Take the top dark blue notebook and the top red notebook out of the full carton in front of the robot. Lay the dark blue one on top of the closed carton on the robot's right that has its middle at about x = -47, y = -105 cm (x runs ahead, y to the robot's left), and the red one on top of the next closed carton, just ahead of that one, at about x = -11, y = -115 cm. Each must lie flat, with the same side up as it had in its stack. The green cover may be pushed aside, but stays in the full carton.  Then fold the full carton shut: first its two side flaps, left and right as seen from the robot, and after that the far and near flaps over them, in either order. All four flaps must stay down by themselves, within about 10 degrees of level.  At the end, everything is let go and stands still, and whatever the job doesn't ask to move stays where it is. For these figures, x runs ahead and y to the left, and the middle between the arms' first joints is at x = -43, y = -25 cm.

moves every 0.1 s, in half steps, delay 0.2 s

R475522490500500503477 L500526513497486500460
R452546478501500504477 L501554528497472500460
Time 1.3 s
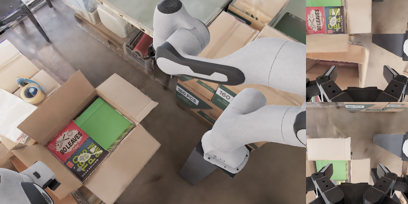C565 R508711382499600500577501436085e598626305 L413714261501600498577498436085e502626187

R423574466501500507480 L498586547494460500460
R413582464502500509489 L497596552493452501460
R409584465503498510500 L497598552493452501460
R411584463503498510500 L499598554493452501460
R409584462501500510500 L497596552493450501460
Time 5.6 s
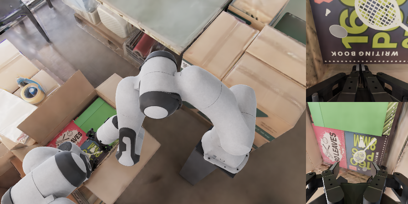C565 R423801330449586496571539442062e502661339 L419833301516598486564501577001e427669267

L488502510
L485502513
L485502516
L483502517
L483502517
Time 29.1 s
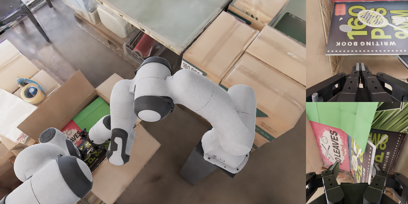C565 R412808332450586496571539441062e498670340 L412806307517598486563500578001e436650259

R497494503
R502498496
hold
hold
hold
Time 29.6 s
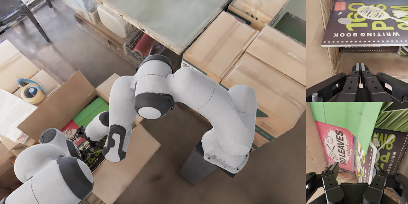C565 R409806334450586495571538441062e498669341 L413805306516598486563500578001e437649258

R500498500501500502460 L513488484
R500498500501500502460 L527474467
R503500500500500500460 L534448444508500509499
R501500502500500500460 L531434434516502518499
R501500502500500500460 L526424423522502526499
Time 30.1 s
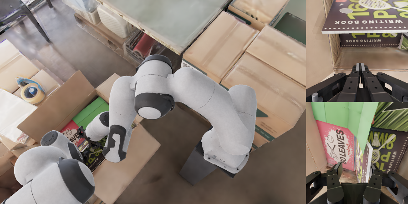C565 R409806334449586495571539442046e498669341 L416802302516598487563500578001e440644255

R500498500500500500468 L522424421523500530499
R502496499500500500476 L513440441518500524499
R503494497500500500485 L513456457512502516499
R512468490500500500494 L500482484505500509499
R521442482500500500494 L499496496
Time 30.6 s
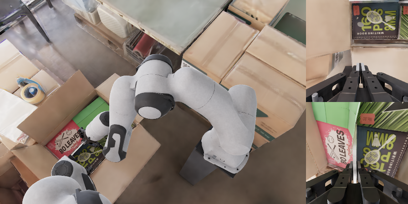C565 R410806335449586496571539442006e499667341 L422784285494600505564500577001e456627238

R538420473500500500494 L498504501
R550422473 L497502503
R564426474
R569422473
R560434478
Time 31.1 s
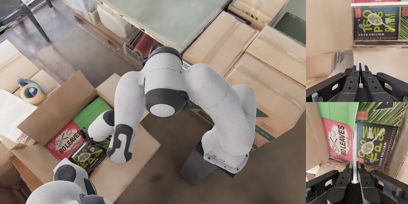C565 R418790329450586495572539442006e507653337 L422782283492599507563500577001e458625235

R547448481
R520478493
R504494499
R494502500
R496502501
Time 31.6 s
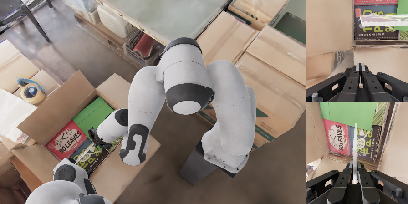C565 R430777325449586496572539442006e518640333 L422782283492599506563500577001e458626236

hold
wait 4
R519494528497500497494
R538488560495500494494
R558480592492500491494
R562476597492500491494
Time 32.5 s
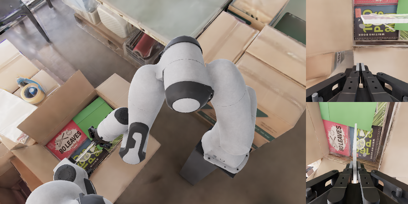C565 R431777328450587495572537441006e520639337 L422782283492599506563500577001e458626236

R561476587492498491494
R558480580492498491494
R537486550495498494494
R537486550495498494494 L481508527498500494499
R525490526496498495494 L481508527498500494499
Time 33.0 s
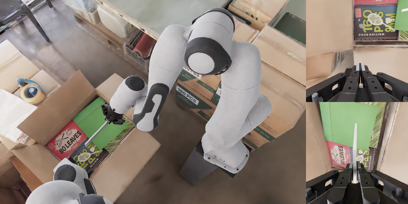C565 R445772352457590490574529439006e538634359 L422782283492599506563500577001e457626236

R540488556495500494494 L465512546492502491499
R528494539496500495494 L485506523495502494499
R541488554495498494494 L464512557492500488499
R553484571493498492494 L443522578488500484499
R572480593492498491494 L424532605484500482499
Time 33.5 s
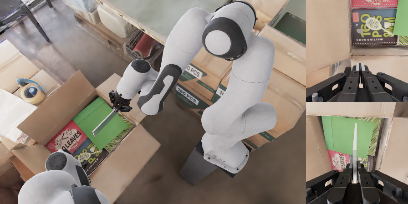C565 R453769365460591486574523437006e554634369 L416785291497600502564500577001e452630241

R578482597493498492494 L428534607484500482499
R576484577495498494494 L444544585488500484499
R577484574496498495494 L444550579491500484499
R586488576 L454568560492500488499
R589488576496498498494 L466578550494500490499
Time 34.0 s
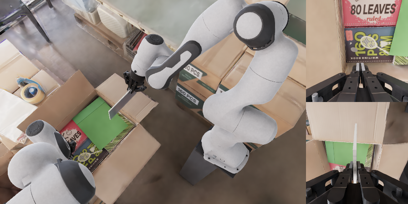C565 R469765386466592482575516436006e576635375 L400793313510599491564501577001e440644255

R595490574 L482584531498500494499
R595490568 L486584520
R603492565 L490582513
R607494564501498502494 L490580513
R610496561504498505494 L493560511
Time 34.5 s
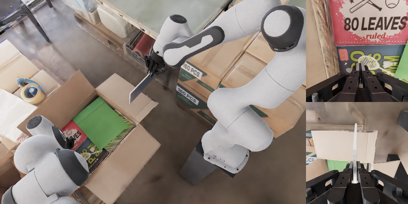C565 R496761410467592481576514436006e598638371 L391817323516598486564501577001e429668267

R611498555502498506494 L495542510
R614498553502498506494 L498520507
R613498555505498506494 L501514504
R617500550505498506494 L501514502
R617504544504498507494 L500516503
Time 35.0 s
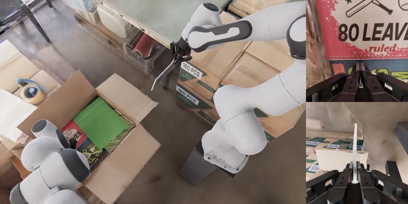C565 R527760427462591485575521437006e616642361 L390830324516598486564500577001e426680271

R620504539504498507494 L501508504
R622504535505498506494 L501502504
R625504522505498506494 L503502503
R625506519505498509494 L503502503
R626508508506498510494 L500502506
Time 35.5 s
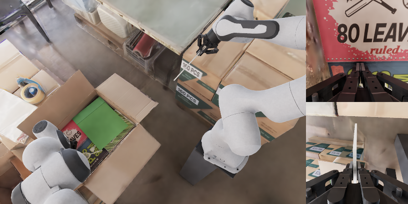C565 R559760439456589491573529438006e629648350 L390832324516598486564500577001e426682271

R625510504506498510494 L498502507
R625508493505498509494 L497502508
R624510491505498509494 L497502505
R622510482506498510494 L497502505
R621512475508498512494 L497502505
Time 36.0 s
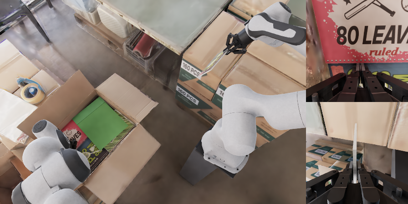C565 R595762442449586497570540441006e639655337 L390832325516598487564500577001e426683271

R621510470508498512494 L495500507
R621510470508498512494e509512479 L494500505
R619512469505496512494e506508495 L492502507
R620510471505496512494 L488502510
R618512472506498510494 L488502510
